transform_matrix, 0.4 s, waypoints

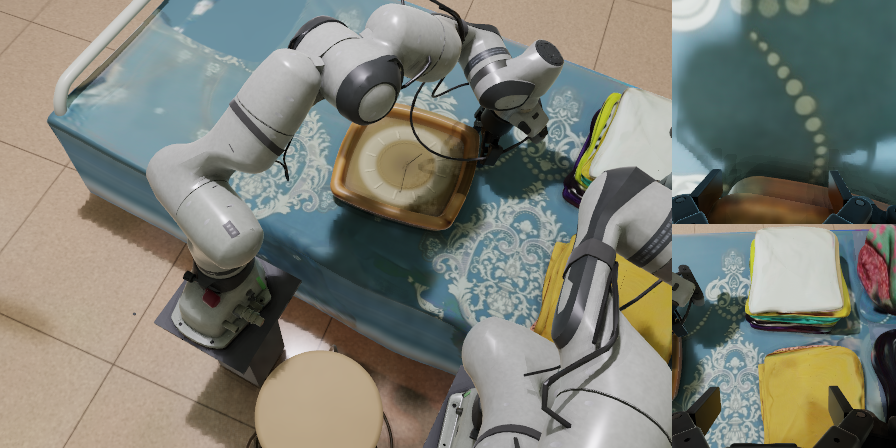R 346 -360 828, 48 0 -87, 0 -100 0, 88. L 580 -20 447, -11 19 -98, -86 -51 0, 88. Camera -339 -142 1676, 41 23 -88, 49 -87 0
right matrix: 0.875 -0.001 0.485 0.346 -0.001 -1.000 0.000 -0.360 0.485 0.000 -0.875 0.828; gripper: 0.088
left matrix: 0.501 -0.859 -0.109 0.580 -0.838 -0.512 0.186 -0.020 -0.215 -0.002 -0.977 0.447; gripper: 0.088

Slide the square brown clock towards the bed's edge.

left matrix: 0.472 -0.876 -0.103 0.539 -0.855 -0.483 0.190 0.033 -0.216 -0.002 -0.976 0.448
